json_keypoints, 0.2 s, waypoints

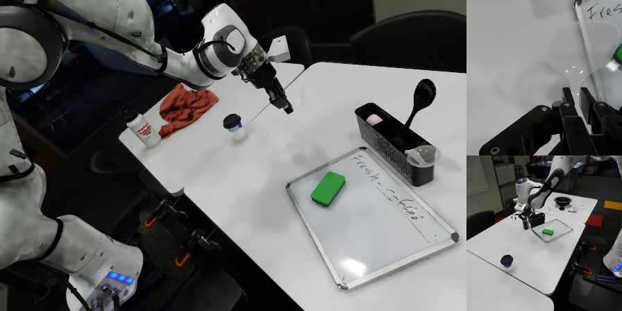R 666 -106 207, 13 -25 -96, -73 -68 8, 15. Camera 215 -632 684, 29 73 -62, 66 -62 -42
{"arm": {"points": [650.4, -76.7, 322.4, 678.7, -94.2, 205.7, 653.1, -118.1, 208.4]}}

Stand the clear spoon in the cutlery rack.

{"arm": {"points": [645.9, -103.9, 339.6, 676.5, -139.2, 228.6, 661.3, -152.5, 230.5]}}
